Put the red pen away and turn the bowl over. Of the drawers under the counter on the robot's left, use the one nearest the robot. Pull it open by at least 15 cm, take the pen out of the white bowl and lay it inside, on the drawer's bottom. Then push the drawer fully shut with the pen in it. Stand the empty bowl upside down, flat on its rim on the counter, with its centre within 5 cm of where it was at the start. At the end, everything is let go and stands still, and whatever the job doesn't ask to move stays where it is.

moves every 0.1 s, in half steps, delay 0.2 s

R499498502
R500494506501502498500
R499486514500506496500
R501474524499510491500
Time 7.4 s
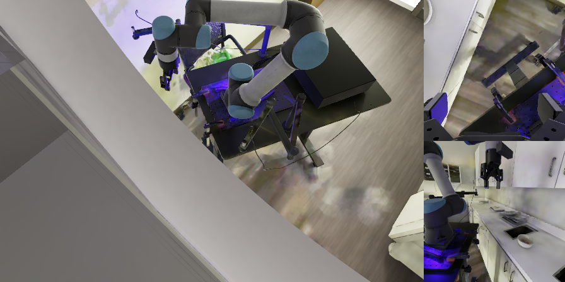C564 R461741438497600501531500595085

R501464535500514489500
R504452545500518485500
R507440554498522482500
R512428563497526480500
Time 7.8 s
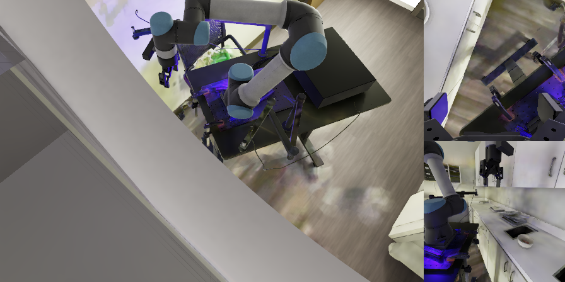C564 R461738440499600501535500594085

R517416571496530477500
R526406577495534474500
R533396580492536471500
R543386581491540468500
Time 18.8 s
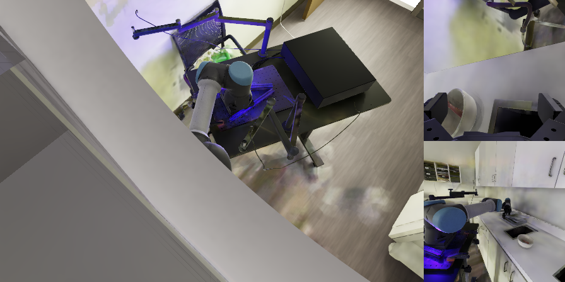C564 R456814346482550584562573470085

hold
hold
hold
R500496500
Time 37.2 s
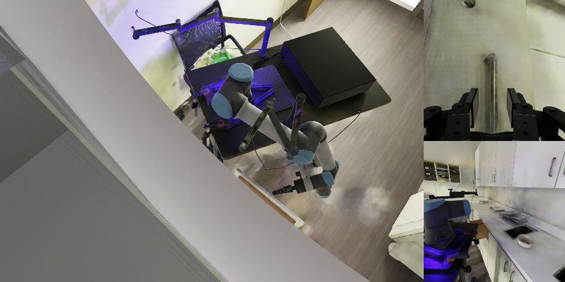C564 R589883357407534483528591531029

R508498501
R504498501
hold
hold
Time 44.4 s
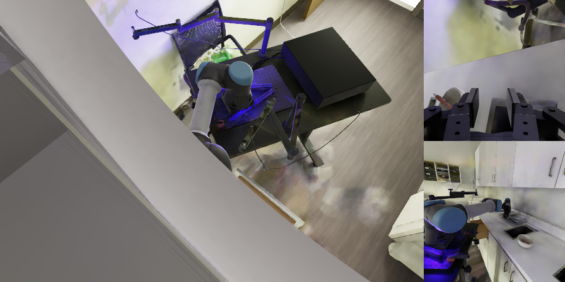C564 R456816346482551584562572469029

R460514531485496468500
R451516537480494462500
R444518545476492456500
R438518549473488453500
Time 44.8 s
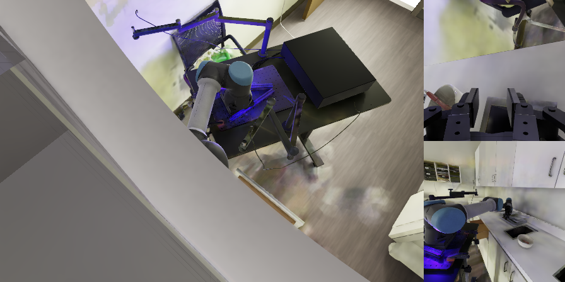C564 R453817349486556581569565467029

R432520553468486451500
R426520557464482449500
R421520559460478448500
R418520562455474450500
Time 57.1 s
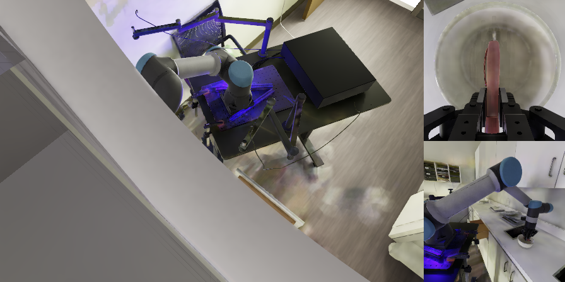C564 R402831392501600500408501461011

R501466498
R499482497
R499488497
R499492497
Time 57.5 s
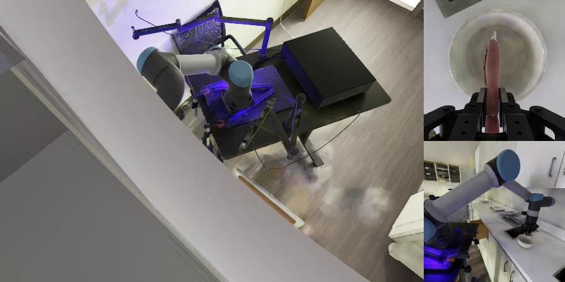C564 R402822393501600500408501461011

R499496497
hold
hold
hold
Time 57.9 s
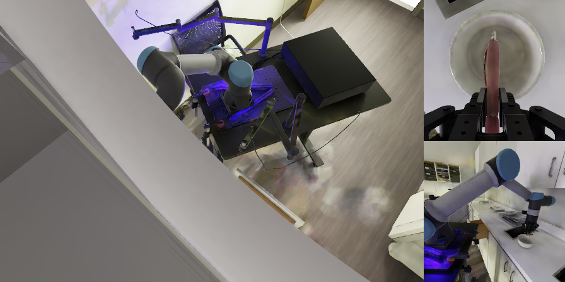C564 R402821392500600500408500461011

hold
R503504497503498499490
R513506490510490497490
R525508480518478492490
R541514467530462488490
R557514454541446482490
R572514442554428478490
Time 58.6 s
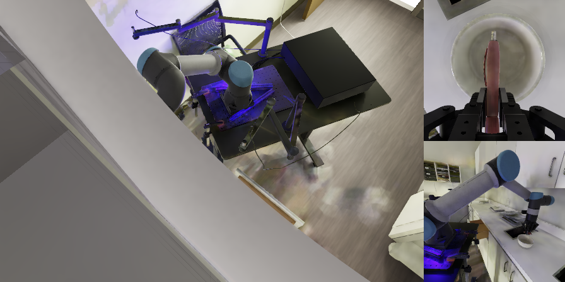C564 R403820391501600503409502458011

R585508430563414471490
R593500421571402468490
R599490412579392462490
R602478405583386457490
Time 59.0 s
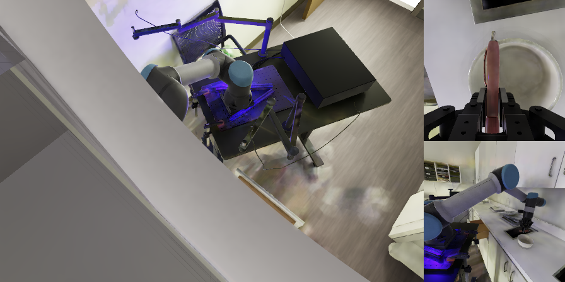C564 R410821384506597524424520437011

R603468396588382455490
R601460389590380451490
R598454382590384451490
R593452378590388451490
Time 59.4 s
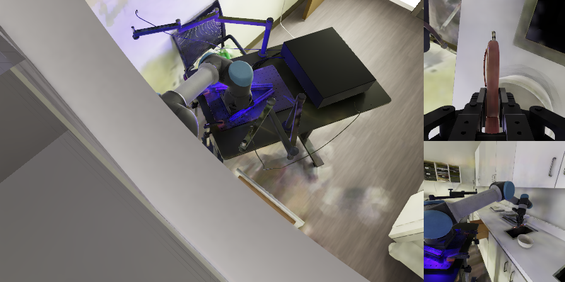C564 R423818373501583556464553423011

R589452376585398454490
R583458382579408458490
R575464392570422463490
R562472408559436469490
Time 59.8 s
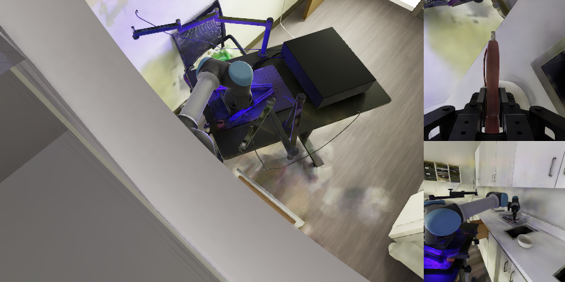C564 R434812358483559579510581442011

R546482432545454479490
R530492456531470486490
R517500474518484492490
R509504488510492495490
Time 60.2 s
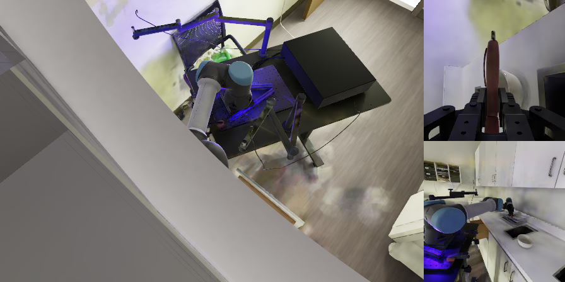C564 R442807347466542584534589469011

R504506495505496498490
R502508501
R499508502
R499508502
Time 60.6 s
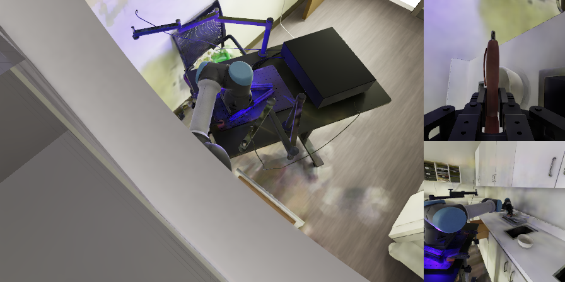C564 R443806344463538585537590476011

R499506502
R499504502
hold
hold
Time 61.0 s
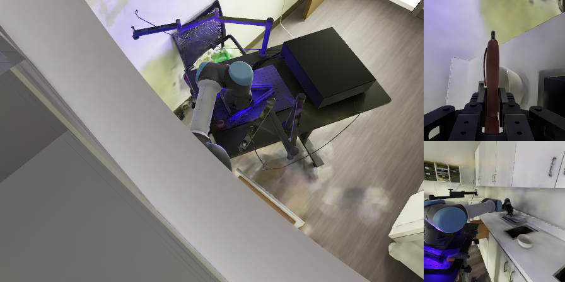C564 R443807344463538585537590477011

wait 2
R512504492501496498490
R545514468502486494490
R594532436503470486490
R659554401506452479490
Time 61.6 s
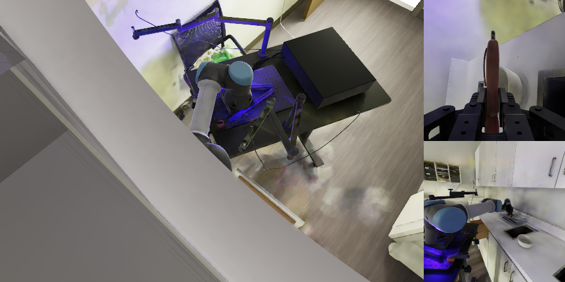C564 R444808344462538585538590477011

R726576374511432472490
R693566395509442476490
R741580388515430474490
R683560421512448481490
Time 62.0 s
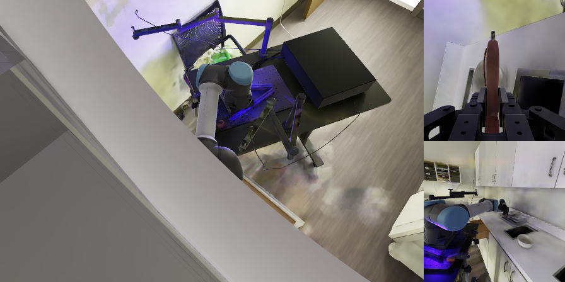C564 R459813334451539578548587486011

R739576417516434476490
R687558440511448483490
R748576438517432479490
R693558457513446484490
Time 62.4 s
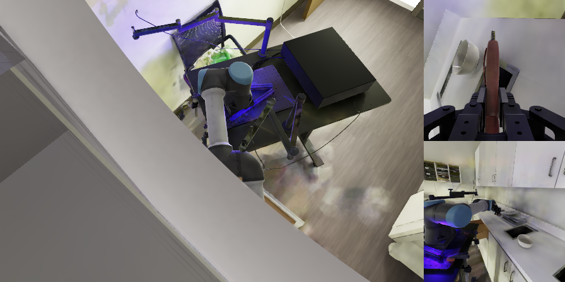C564 R485822323437541566557582504011

R752576461521432480490
R694558475517446485490
R745574484522434483490
R780584498526424482490
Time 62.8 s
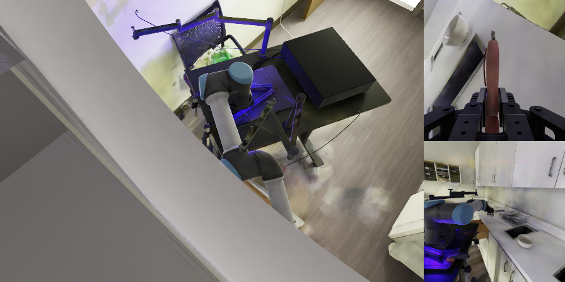C564 R511829317425543551560576524011

R728568504521438485490
R745572516525432486490
R733570529524434488490
R718564536521438491490
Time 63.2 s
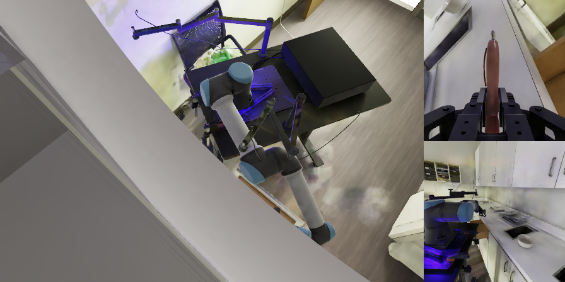C564 R540838315417544533555569547011

R676554534517450494490
R620536528512466496490
R573522518507480498490
R537512510504490500490
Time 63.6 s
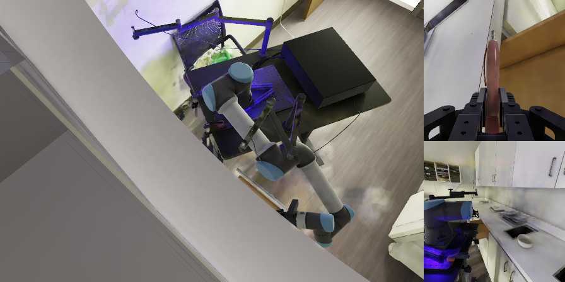C564 R566846319412546515544562565011

R517506505
R508502501
R504500500
hold
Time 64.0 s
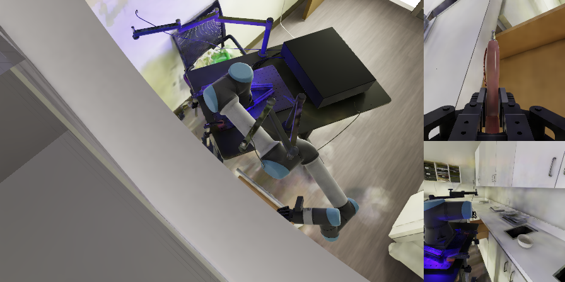C564 R572848320412546511540560569011

hold
hold
hold
hold
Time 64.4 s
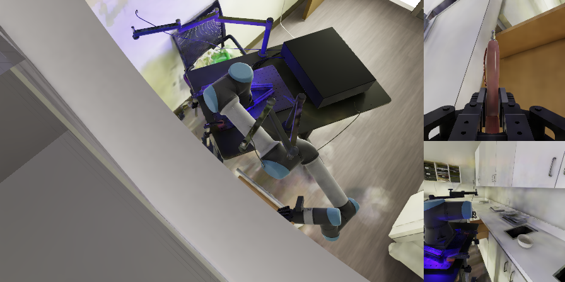C564 R572848320412546511540560570011

R494512504500502496490
R480542512501508486490
R465584523502516468490
R452628529503524449490
R450664530502530434490
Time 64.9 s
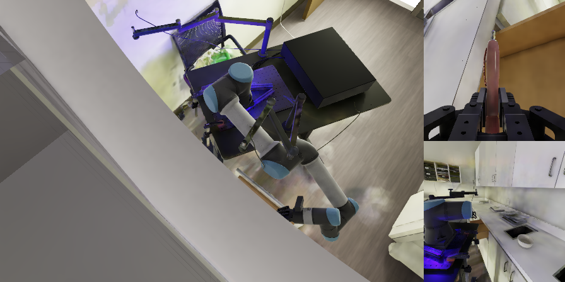C564 R572850321413547512541559569011

R454684523500530423490
R465686512497526419490
R477666499495520425490
R486628492494514440490
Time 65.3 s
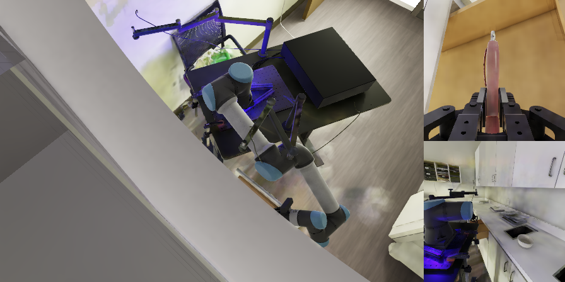C564 R566868325428566522561546564011

R494582489495508459490
R497546490495504474490
R499520491496502488490
R500506494498502493490
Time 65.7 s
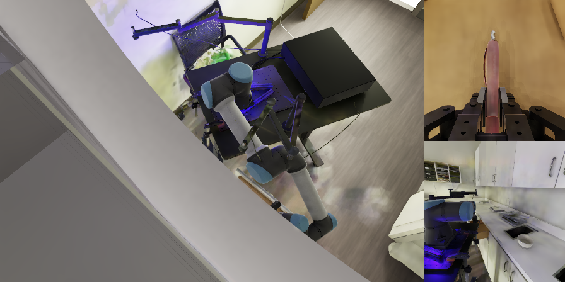C564 R563885325449582525575529559011

R502498494
R502496494
R501496496
hold
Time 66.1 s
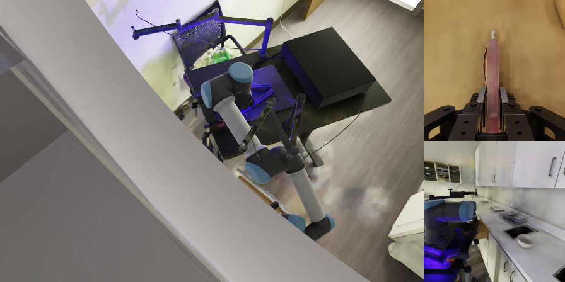C564 R563887325453585525577526558011

hold
hold
R500498500499500502517
R500498500499500502517
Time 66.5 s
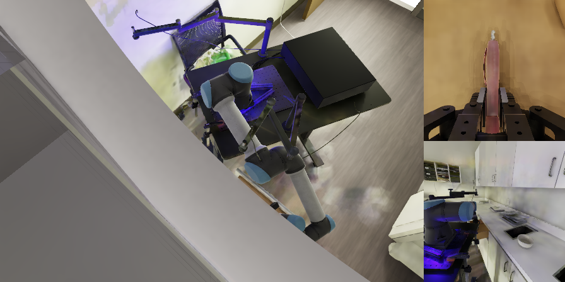C564 R564887324453585525577526558011

R500498500499500502517
R500500500500498500517
R500500500500498500510
hold
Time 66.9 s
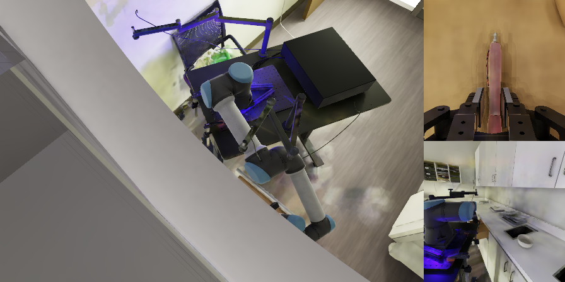C564 R563887324453585525577526558023

hold
hold
hold
hold
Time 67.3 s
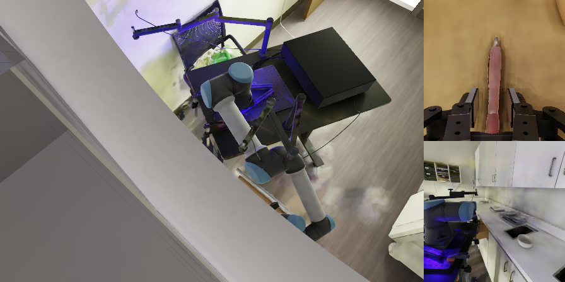C564 R563887324453585524577526558028

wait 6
R502490501500500504500
R502464505502498516500
R506424507504494534500
R511380504505490553500
R523338496503482568500
R536312484500476577500
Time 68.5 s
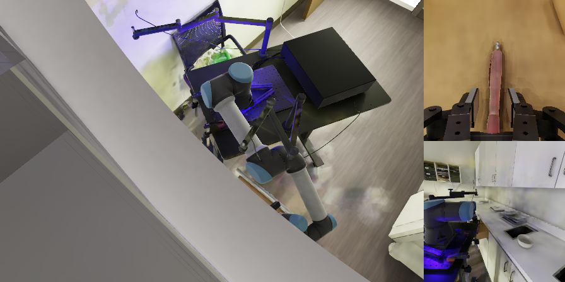C564 R564883325448582525575530559028

R547306473497470578500
R554320467496470569500
R551356468496474554500
R537404476497480535500
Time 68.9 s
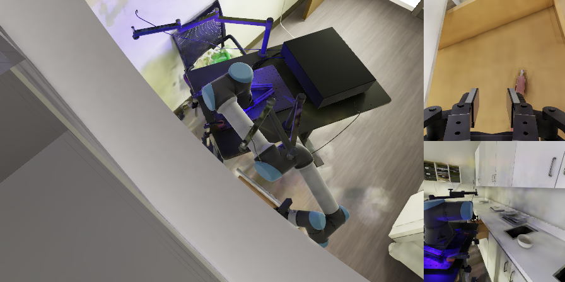C564 R567863324424562520558549565028

R526444484498488521500
R514472492499494513500
R506486496500496506500
R503494499
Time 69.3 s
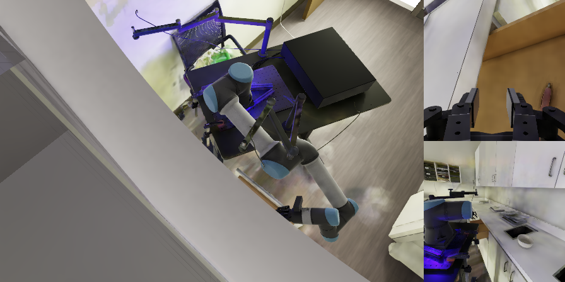C564 R572849321413548512542559569028

hold
hold
hold
hold
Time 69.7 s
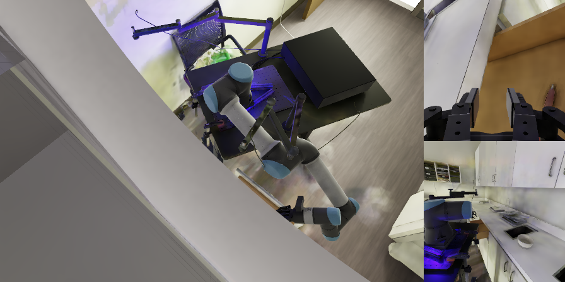C564 R572848320412546511540560570028

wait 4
R510500502497502501500
R534502513490502503500
R569502527480502507500
R604506547468502511500
R637508567457502516500
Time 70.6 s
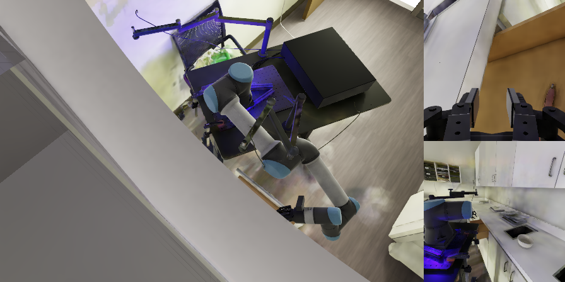C564 R574847321412546510540561569028

R657510583448500516500
R666510593444500517500
R658510596445498515500
R638508591450498513500
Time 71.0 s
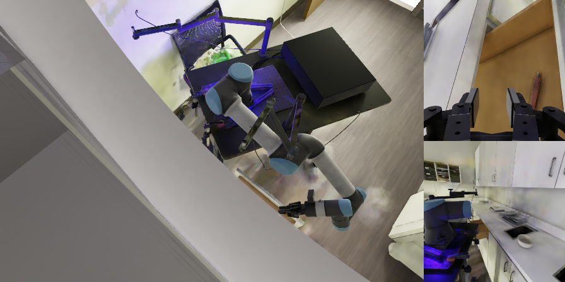C564 R589848327410542504537573557028

R605508573460498508500
R568506550474498507500
R539506532485500505500
R519506518492500503500
